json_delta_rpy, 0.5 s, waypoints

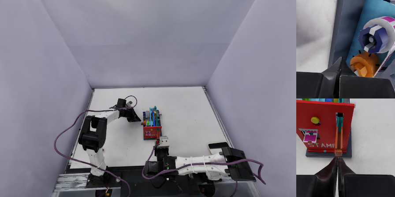R 174 -36 156, 97 0 -25, 1 -100 3, 3. L 378 94 61, 21 -70 -69, 18 -66 73, 0. Camera -55 41 878, 62 -2 -79, -4 -100 0

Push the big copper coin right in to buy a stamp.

{"right": {"position": {"x": -1.5, "y": -0.1, "z": 13.8}, "rotation": {"roll": 1.4, "pitch": -2.2, "yaw": -0.4}, "grip": 0.03}, "left": {"position": {"x": -1.0, "y": -2.8, "z": 1.4}, "rotation": {"roll": -1.3, "pitch": -0.3, "yaw": -0.6}}}
